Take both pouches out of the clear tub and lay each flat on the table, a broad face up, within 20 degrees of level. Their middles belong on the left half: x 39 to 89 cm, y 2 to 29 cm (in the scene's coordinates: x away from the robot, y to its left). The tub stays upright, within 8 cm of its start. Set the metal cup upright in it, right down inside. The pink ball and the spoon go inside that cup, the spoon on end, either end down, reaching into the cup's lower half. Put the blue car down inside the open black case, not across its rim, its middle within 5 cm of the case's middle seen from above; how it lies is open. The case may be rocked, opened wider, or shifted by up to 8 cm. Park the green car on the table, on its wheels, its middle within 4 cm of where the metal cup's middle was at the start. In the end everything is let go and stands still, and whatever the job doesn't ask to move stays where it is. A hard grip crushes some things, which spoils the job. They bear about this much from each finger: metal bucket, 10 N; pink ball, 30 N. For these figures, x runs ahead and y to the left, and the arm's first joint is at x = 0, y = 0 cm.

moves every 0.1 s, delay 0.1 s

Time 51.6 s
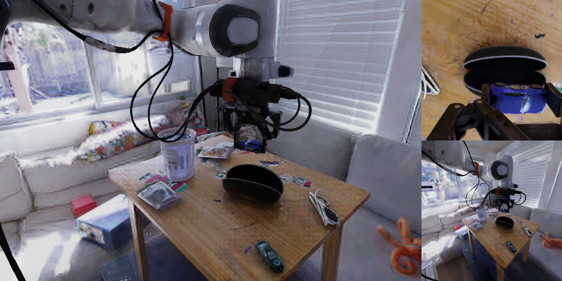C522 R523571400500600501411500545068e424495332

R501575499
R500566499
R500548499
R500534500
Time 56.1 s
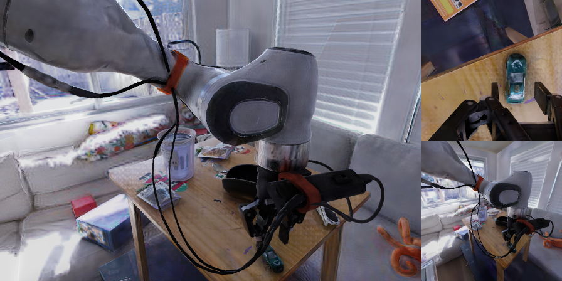C522 R527593349499600499406499465048e418490317

R498501500
hold
R502501500
R503500500
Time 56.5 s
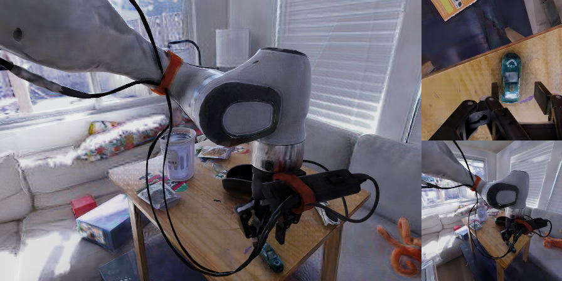C522 R525593349500600499407500464048e416490316

R503500500
R503500500
R503500501
R503500501
R503500501
R503500501
R503500501
R502500501
R502501500
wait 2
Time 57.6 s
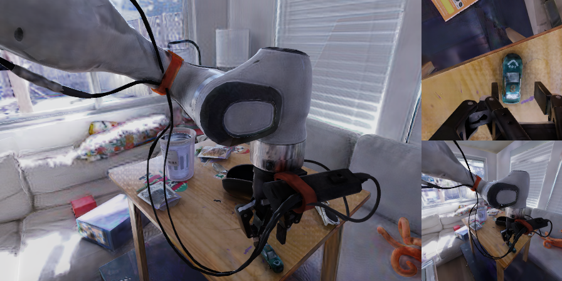C522 R526593349500600499407500464048e416490316

hold
hold
hold
hold
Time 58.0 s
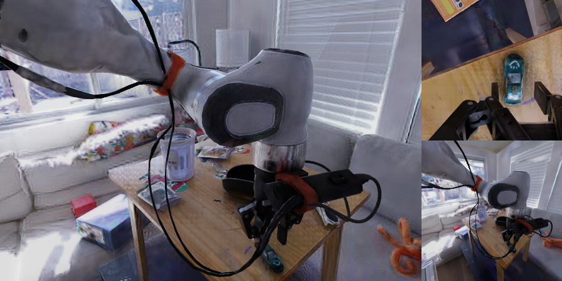C522 R526594349500600499407500464048e417490317

hold
R498515500501502501500
R498530500501504501500
R498530501501503501500
R498524502501503500500
R497513503502502500500
R497503503503502499500
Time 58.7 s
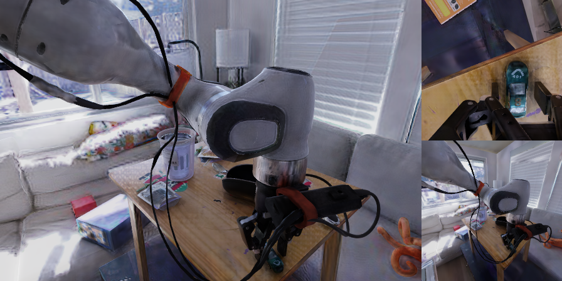C522 R527601348498600497406498466048e420491318

R497500503503502499460
R497499503503502499460
R496499504503502499460
R496499504503502499465
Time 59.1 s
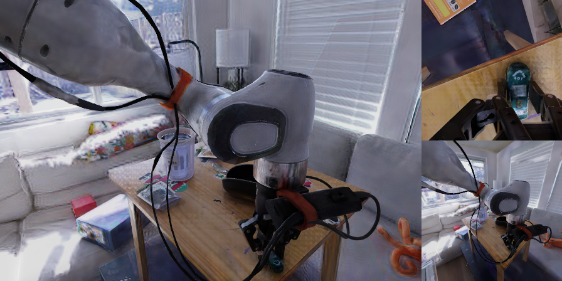C522 R527601348498600497406498466030e420491319

R496500503503502499474
R496500503503502499474
R495500503503502499474
R495500502
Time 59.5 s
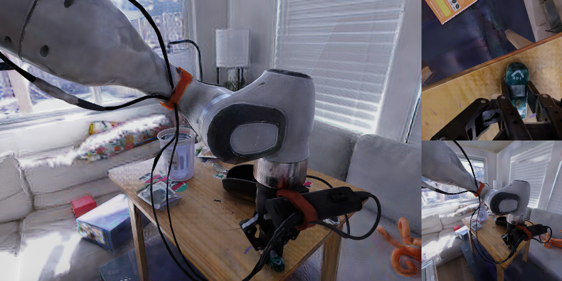C522 R527601349499600498406498467026e420491319

R495500501
R495500500
R497500500
hold
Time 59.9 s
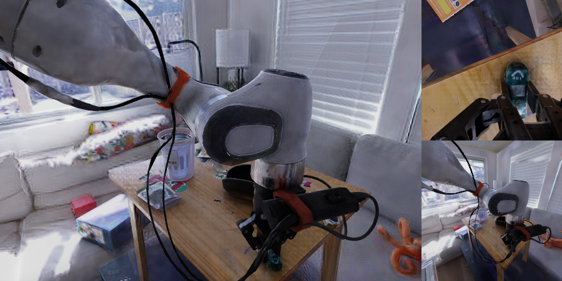C522 R526601349499600500405499468026e419491318

hold
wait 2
R501485501
R502470501
R503448512
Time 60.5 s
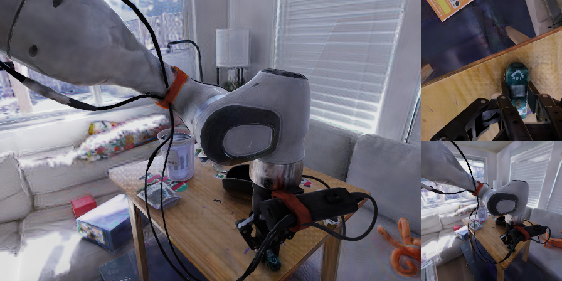C522 R526600349500600501405500468026e418490317

R504429523
R508432545
R511443563
R514465577497499502490
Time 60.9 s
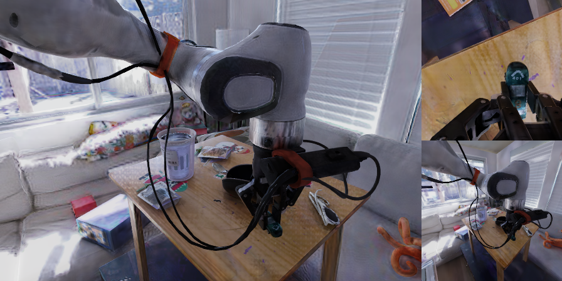C522 R526583356501600502405502468026e415490317

R517484585497499503490
R522496588497500503490
R526501588497500503490
R527501588497500503490
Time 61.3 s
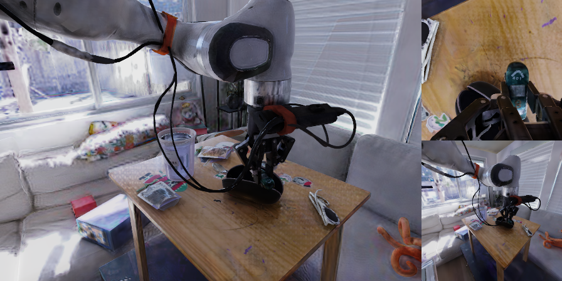C522 R528575381502600503406503467026e420492324

R528498588497500503490
R527496589497500503490
R527496591497501502490
R527507590497501502490
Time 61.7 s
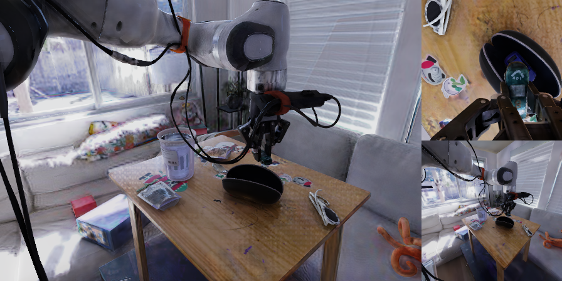C522 R532573406501600502406501467026e432501337

R527517588497501501490
R523519564
R524535553
R521546543
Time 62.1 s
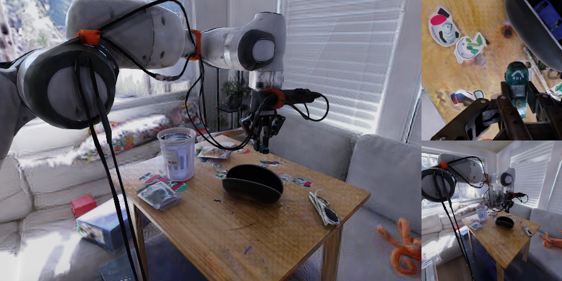C522 R536579428499600500406499467026e443516352

R514557528
R509563518
R507552511
R504538506
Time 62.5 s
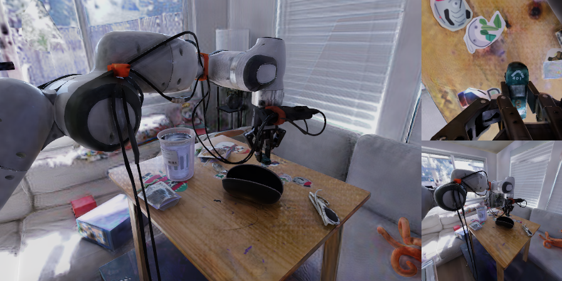C522 R539594436499600500406499467026e448526358

R501521503
R500510502
R499505502499500500520
R499504501499500500520
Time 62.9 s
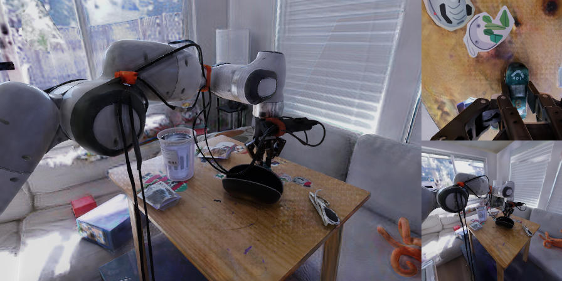C522 R540600437500600500405500467026e449528359

R499504501499500500520
R499504501499500500512
R499504501
R499504501
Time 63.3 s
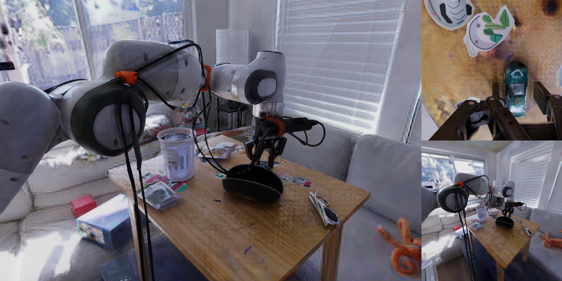C522 R540600437500600500405500467046e449528359

R499504501
R500503500
R501502499
R502501499
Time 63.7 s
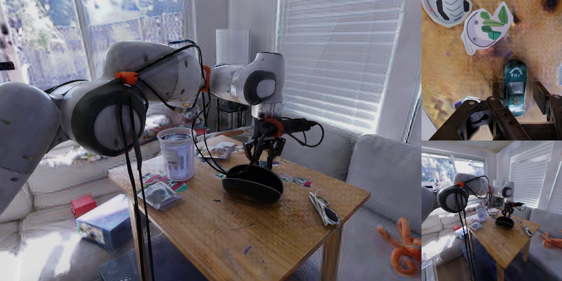C522 R539601438499600500405499467045e449529359

R502500499
R502499499
R502499499
R502499499
R502499499
R502499499
R501499499
hold
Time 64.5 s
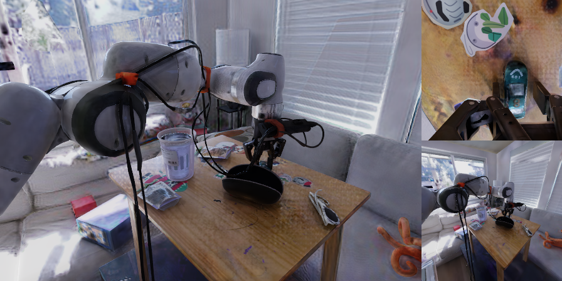C522 R540601437499600500405499468045e449529359

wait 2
R500483500
R499467500500499500500
R480452500500491500500
R461444499500483500500
R435464498499473501506
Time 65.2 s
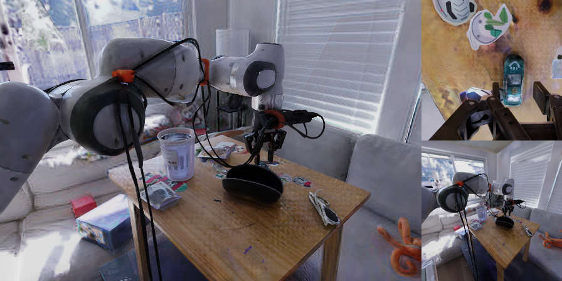C522 R539593438501600500407501465045e448527359

R413488494498467502506
R408510490498466502505
R411522485498467502500
R429522481499474501500
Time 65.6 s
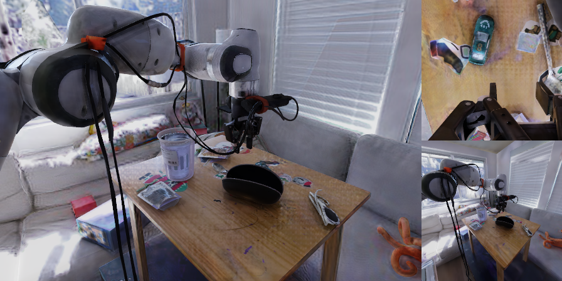C522 R521587442500600500420500439051e438514355

R446517479500481501500
R465509480500488500500
R478504483500492500500
R485501487501495500500
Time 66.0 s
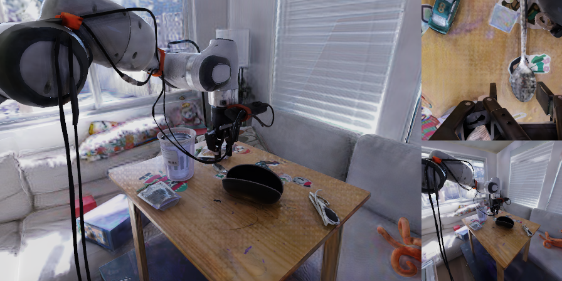C522 R507592440499600499432499427052e431506350

R488500491501496500500
R490500493501497500500
R491500494501497500500
R491500494
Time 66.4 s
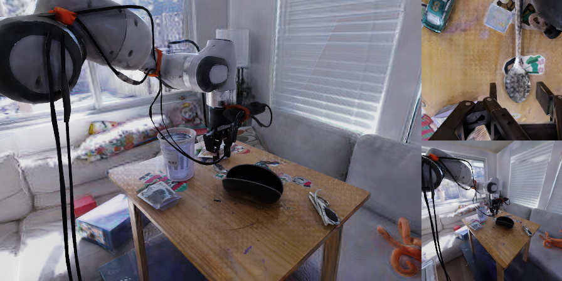C522 R506592439500600499433499426052e430504349

R492502494
R495503495
R498503497
R500502499
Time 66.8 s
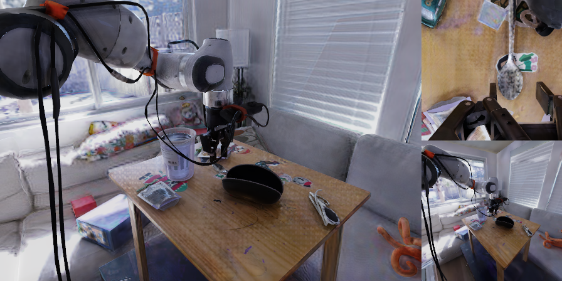C522 R504592437500600499435499424052e428503347

R501501501
R502500502
R502500502
R502500502
R502500502
R501500502
R501500502
R501500502
R501500502
R501500502
R501500502
R502500502
R501500502
hold
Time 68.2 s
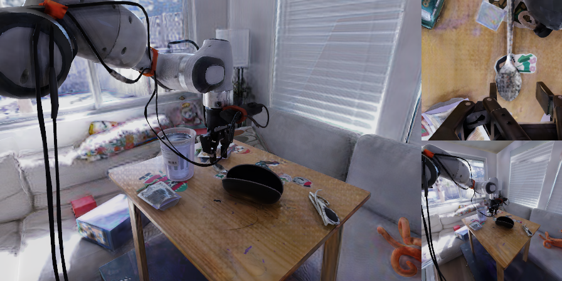C522 R504592437500600500435499424052e428502346

hold
hold
hold
hold
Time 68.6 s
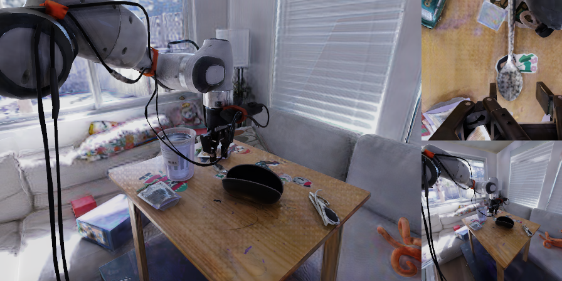C522 R504592437500600500435500424052e429503347

hold
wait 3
R499513500
R498525501500499500500
R498531502
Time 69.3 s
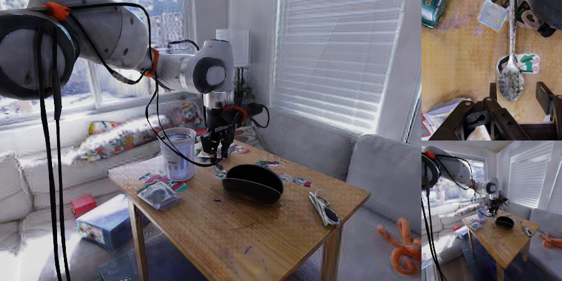C522 R504593438499600499435499424052e429503347

R499533502
R499524500
R499514499
R499504498
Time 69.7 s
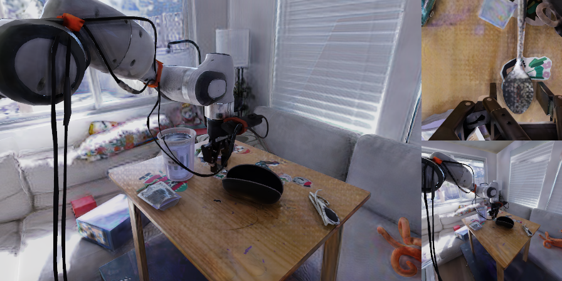C522 R504601439498600499435498424052e431505349

R498499497
R498499497500499499460
R498499497500499499460
R498499497500499499460
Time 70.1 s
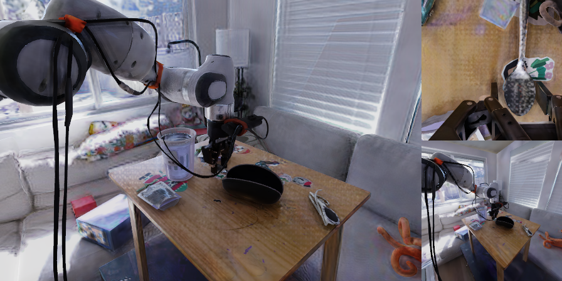C522 R504602439499600499435498424044e431506350

R498500496500499499461
R497501495500499499464
R497501495500499499464
R497501495500499499464
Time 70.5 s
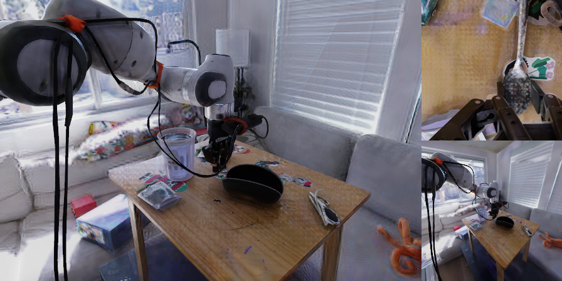C522 R504601439499600499435499424035e431505350

R497501495
R497501496
R498500497
R499500498
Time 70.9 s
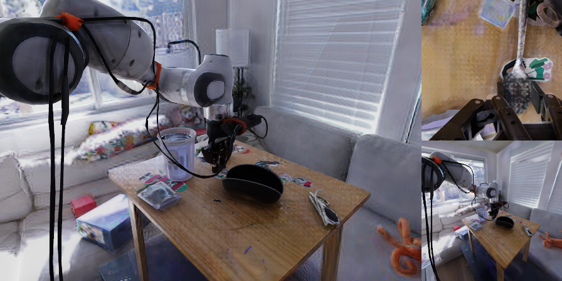C522 R504601439500600499436499423035e430505349

hold
hold
hold
hold
